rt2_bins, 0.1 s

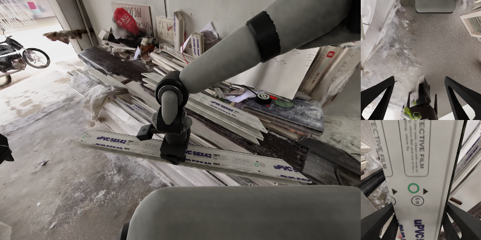R 291 73 79, 0 0 -100, 98 -20 1, 59. L 183 480 172, 0 0 -100, -100 1 0, 87. Base. Camera 63 61 468, 70 0 -72, -1 -100 -1

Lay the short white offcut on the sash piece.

0 128 128 128 128 128 128 204 128 128 128 128 128 128 7 131 131 129
